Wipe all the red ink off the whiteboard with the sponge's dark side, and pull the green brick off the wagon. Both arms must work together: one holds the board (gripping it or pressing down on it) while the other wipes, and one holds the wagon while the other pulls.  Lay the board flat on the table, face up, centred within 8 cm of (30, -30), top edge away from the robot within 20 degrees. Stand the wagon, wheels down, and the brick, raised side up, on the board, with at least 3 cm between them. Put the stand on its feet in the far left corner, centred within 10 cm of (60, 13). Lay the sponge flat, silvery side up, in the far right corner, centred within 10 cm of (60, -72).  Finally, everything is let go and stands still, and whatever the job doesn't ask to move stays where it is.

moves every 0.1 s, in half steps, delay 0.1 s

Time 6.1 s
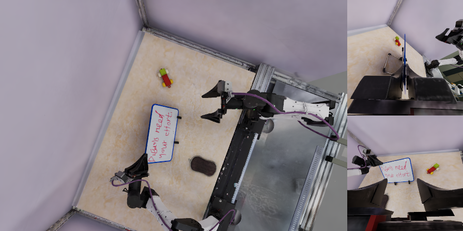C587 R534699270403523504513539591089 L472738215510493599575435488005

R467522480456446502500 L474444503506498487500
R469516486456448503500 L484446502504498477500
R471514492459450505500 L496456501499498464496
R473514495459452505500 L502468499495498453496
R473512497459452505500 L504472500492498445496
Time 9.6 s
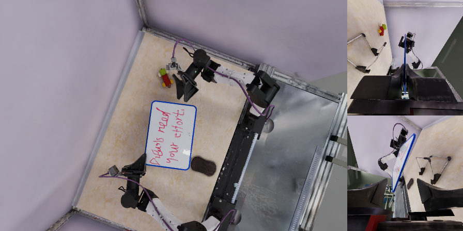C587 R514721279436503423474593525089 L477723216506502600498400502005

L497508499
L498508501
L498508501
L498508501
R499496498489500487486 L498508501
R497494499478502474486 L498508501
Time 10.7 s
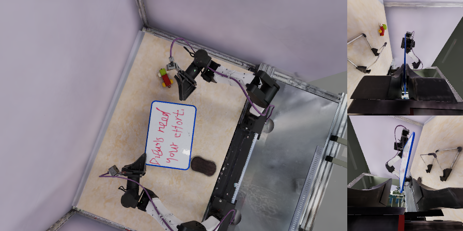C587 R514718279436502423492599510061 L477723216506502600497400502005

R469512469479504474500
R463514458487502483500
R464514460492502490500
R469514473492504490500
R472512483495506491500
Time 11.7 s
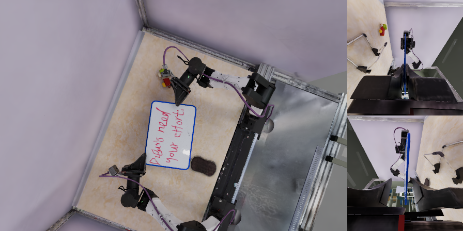C587 R508719271436503423505600500061 L477724216506502600497400502005

R480508486
R484506491
R487508494499502496460
R487506494499502496460
R489508493499502496460
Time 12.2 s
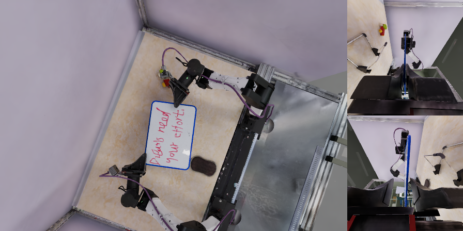C587 R507719270436503423505600500037 L477724216506502600497400502005

R489508493499502498477
R492504495500502500481
R494498496501502502494
R497494497 L503500503
R497494497 L503500503
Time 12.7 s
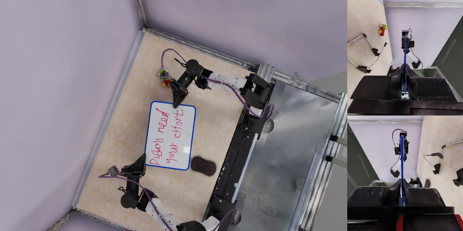C587 R506720270436504424508600498005 L476723216506501600497400502005

R497494497 L503502503
R497494499 L503502503
R497494497 L503500503
R497494499 L503500503
R497494499 L503500503
R499494498 L503500503
R499494498 L503500503
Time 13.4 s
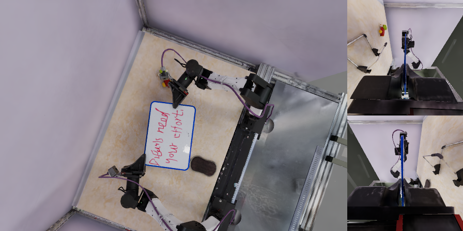C587 R505720270435504424508600498005 L476723216505502600497400502005

R499496498 L503500503
R501496497 L503500503
R501496497 L503502503
R501496497 L503502503
L503502503
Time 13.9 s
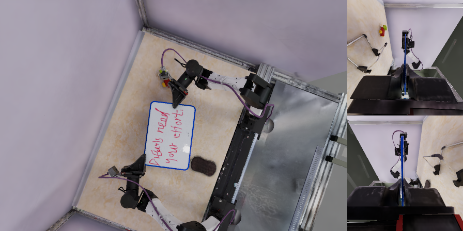C587 R505720270435503424507600498005 L476723216505502600498400502006

L503502503
L503502503
L503502503
L503502503
L503502503500502500540
L503502503500502500540
L501500502500502500540
R506502511 L488496490503498501518
R508502516 L478496482503494501514
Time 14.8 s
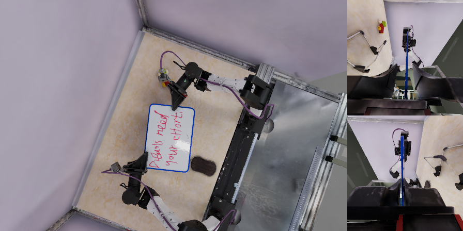C587 R504720267435503424505600500005 L480724218510503600497400503049

R507502514 L480494486503494501508
R505504513 L482496487
R504502511 L489496493
R504502505 L496498500
R504502500 L497500474
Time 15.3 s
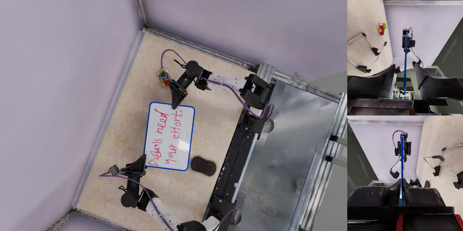C587 R504720269434503425506600499005 L477723216507502600498400502060

R503500497 L494500443
L492504415
L496500427
R527500486 L507488438500504504500
R553500471501502502496 L517476449502508510500
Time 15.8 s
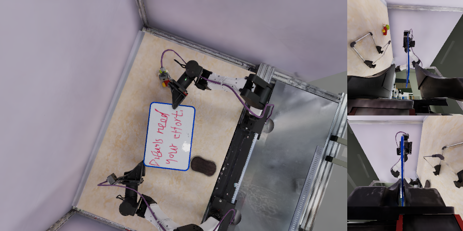C587 R505720269435503424507600499005 L473727205504502600495400502060

R578502458500504500496 L523476447500510513500
R564500465 L520480456500508513500
R561502469501506504496 L514484469500504511500
R559508469501506504496 L515488484498504507500
R574518459497508499496 L517492494
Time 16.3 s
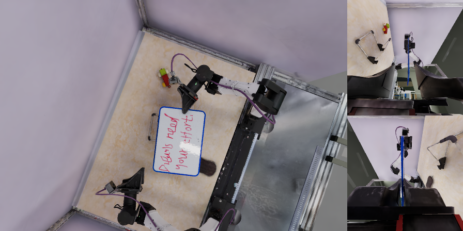C587 R517718262435503424506600499005 L473725198506502600499400502060

R555512471500506500496 L519492499
R555506471500508500496 L516490498
R556508468500508500496 L515488499
R571520461496510495496 L511492500
R555518469496508495496 L505500502
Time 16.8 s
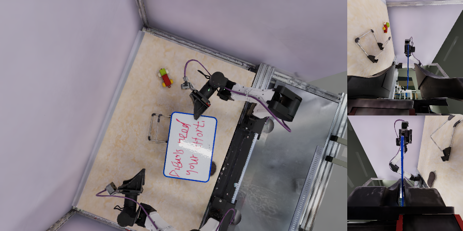C587 R531717256433503426505600499005 L474723197507503600501400502060

R553516471497508497496 L505510507498502505500
R553516471495508493496 L505514513495504510500
R568522464495510491496 L506512517494506517500
R553518470495508491496 L504504516496506517500
R551520470494508489496 L502494516496506525500
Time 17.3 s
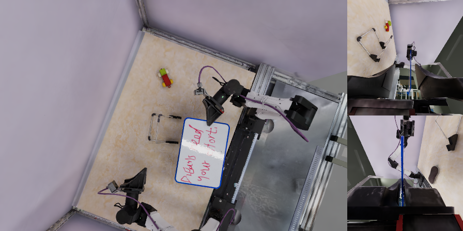C587 R546717248431502427501600501005 L476727198509505599504400505060

R550528473490510485496 L500492517496506529500
R562534466489510481496 L501494519496506534500
R544530475489508483496 L503498526494508541500
R515526488489506483496 L506504532489510545500
R489532500488506479496 L504510535487510550500
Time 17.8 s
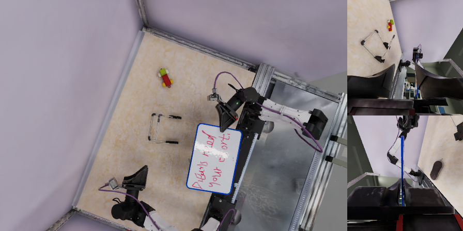C587 R559715242429500429496600504005 L477728200513510599520402507060

R481538505486506475496 L505518537485512552500
R484532504489506481496 L506536534483512551500
R486528503489504483496 L506550534480512548500
R490522502493504488496 L503558535480512548500
R494512500495502493496 L500562534480512548500
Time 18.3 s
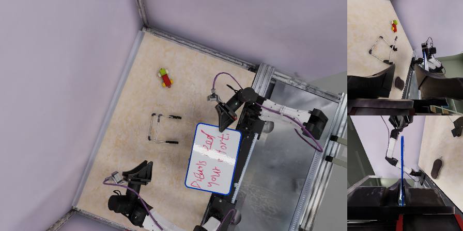C587 R557718242428502430504600499005 L479727207517521596552415510060

R498504501 L500560534480512548500
L496554534480510550500
R504496499 L494550536481510552500
R504494499 L492548537481510552500
R504494499 L491542538482512554500
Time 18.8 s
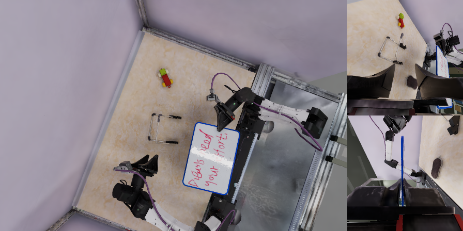C587 R556720243427504432509600496005 L481734212517536592575435511060

R502496499 L488536537482512556500
R502496499 L488532537482512556500
L488534537482510556500
L488530537484510555500
L486524537485510557500
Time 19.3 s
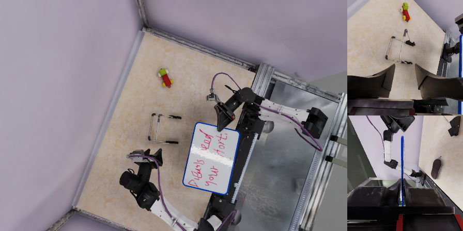C587 R556720243427503432507600497005 L483740218514550586592462507060

L485520535488510558500
L484518536488510560500
L484514538489510562500
L484510538489510562500
L482506537490508559500
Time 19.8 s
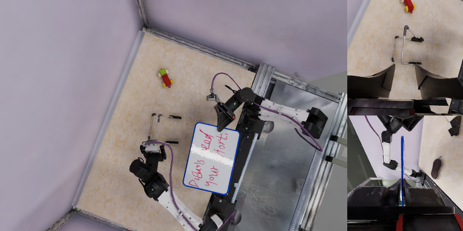C587 R556720243427503431507600497005 L484745224506561579600491499060

L480502533492506554500
L476500528495504549500
L473494519499500537500
L473490519501500532500
L475488520502500529500
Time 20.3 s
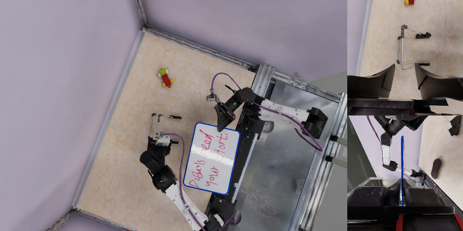C587 R557720243427503431507600497005 L484748228497567574598515490060

L479488525501500532500
L486490526501502532500
L488490524502500527500
L484486519503498520500
L477482513506496515500
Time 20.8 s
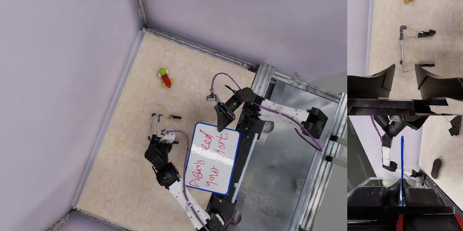C587 R557720243427503431507600497005 L484749231492569572595527485060

L476480511507494512500
L479480512508494510500
L481480511507494508500
L485482510507496506500
L490486508505496502500
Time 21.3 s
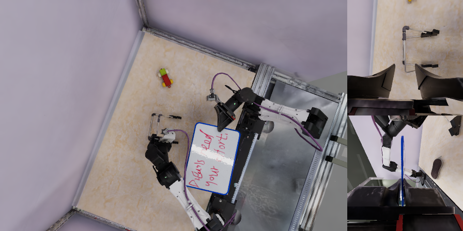C587 R557720243427503431507600497005 L481748231488568573594532486060

L493488505
L497490503
L499492503
L498494501
L498494501
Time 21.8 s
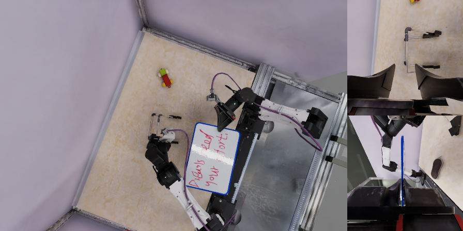C587 R557720243427503431507600497005 L481747232486567573593533487060

L498494501
L498494501
L498494501
L500496500
hold
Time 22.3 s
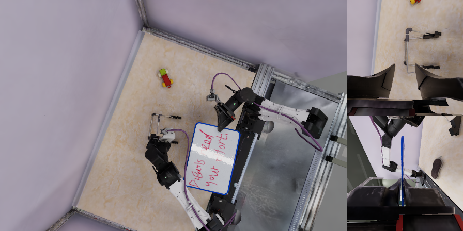C587 R557720243427503431507600497005 L481746232486566574594533488060

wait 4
L503516518
L505530537
L503544554
L501566566
L499584560495500498500
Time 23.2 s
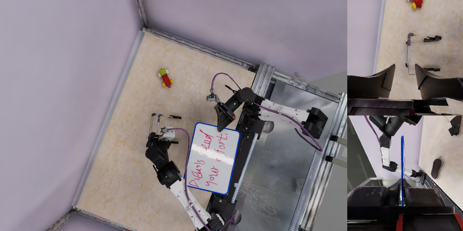C587 R557720243427503431507600497005 L480744236485564576593535489060

L496588546492498496500
L494566530493498498500
L493542522
L497532516498498501460
L500534513497500499460
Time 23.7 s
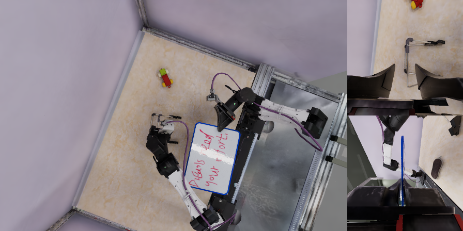C587 R557720243427503431507600497005 L480751242486565575593534489055

L502538510496500500460
L501538508495500498478
L502530506495500498483
L501518502497500499494
L505518496495500498494
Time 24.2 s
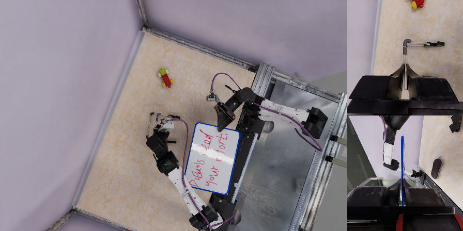C587 R557720243427503431507600497005 L479753244485564575593535489007

L506518493495500498494
L504486494
L504454492
L487448466495490498494
L474444441497482497494
L470448437502480499494
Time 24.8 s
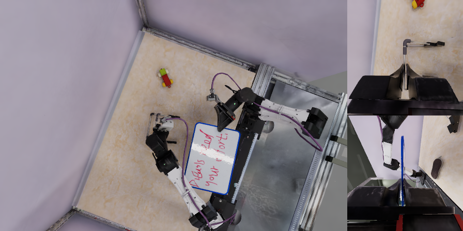C587 R557720243427503431507600497005 L479752244485567573594533489007

L460446421503474501494
L449446404503468503494
L441446400506466504494
L454446423508472505494
L452446428509472507494
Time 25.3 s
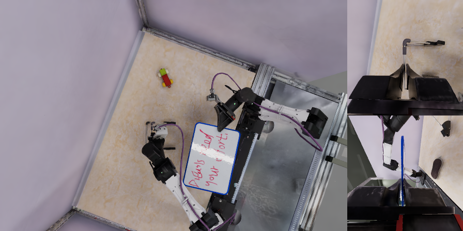C587 R557720243427503431507600497005 L474752230477570568595531501007

L450446429510472509494
L446446418510468509494
L458446433510476509494
L449446427510472509494
L448446423510470509494
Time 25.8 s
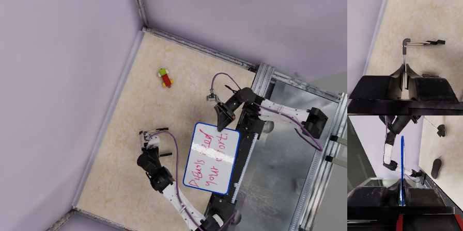C587 R557720243427503431507600497005 L467753217466570563594531516007

L443444415510468509494
L455444431510474509494
L452444428508472510494
L453444426509472512494
L450444416509470512494
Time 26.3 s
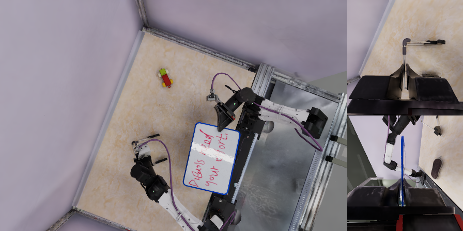C587 R557720243427503431507600497005 L459753204457571556590531531007

L460444434509476512494
L453444426509472512494
L450444425509472512494
L446444413509468512494
L460444434509476512494
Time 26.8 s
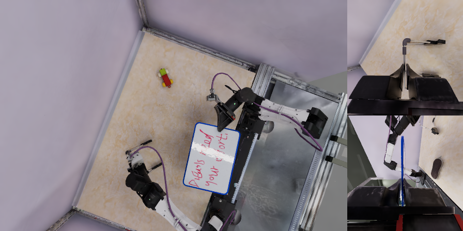C587 R557720243427503431507600497005 L452753192449571548584531544007

L457444426509474514494
L457444424509472514494
L451444414507468514494
L460444434507476512494
L456444427507472512494
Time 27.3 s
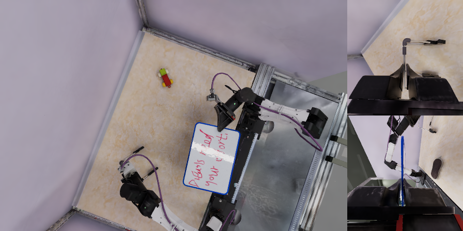C587 R557720243427503431507600497005 L446753179442571539576532556007

L453444426507472514494
L445444416507468514494
L455444436507476514494
L448444430506472515494
L443446427506472515494
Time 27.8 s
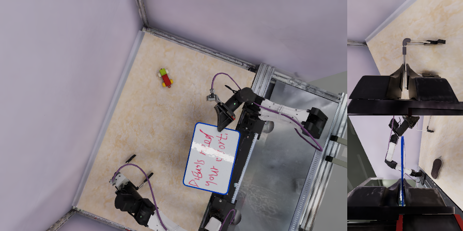C587 R557720243427503431507600497005 L440753166436571529566532568007

L436446419505468513494
L449456438504476511494
L450464429504474509494
L452468424503472507494
L444464412503468507494
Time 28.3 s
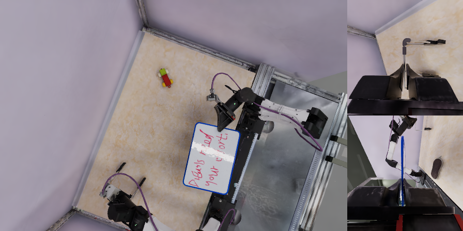C587 R557720243427503431507600497005 L433751155430569520555533577007

L453460432504474509494
L456462429502474510494
L463464435501476508494
L460466438501476508494
L462466444502478510494
